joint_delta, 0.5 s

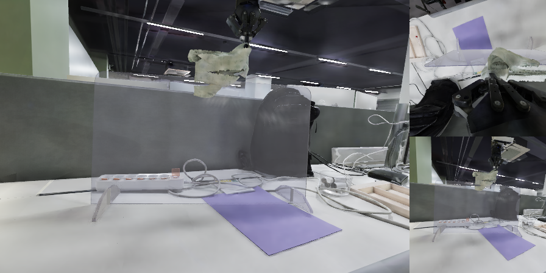R joints -3 12 -3 -79 1 90 10, 610 -61 514, -3 -1 -100, 29 96 -2, 1. Camera 40 309 282, 91 -39 -10, -39 -92 5

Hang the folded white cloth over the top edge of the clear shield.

R498474501379505608481499
